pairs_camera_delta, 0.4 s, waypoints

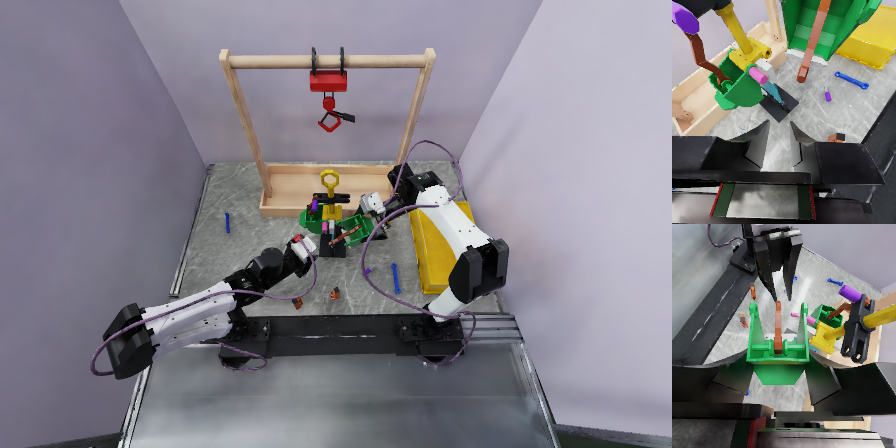R 70 15 836, -86 44 24, -37 -88 28, 70. L -76 90 883, 68 -42 60, 66 71 -25, 34. Camera 968, 0 -53 -85

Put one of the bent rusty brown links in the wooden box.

R: position x=-3 y=+0 z=+1 rotation rx=-0.2 ry=-1.3 rz=+0.0 grip=-41 | L: position x=+23 y=-21 z=-52 rotation rx=+4.4 ry=+9.4 rz=+15.8 grip=+1
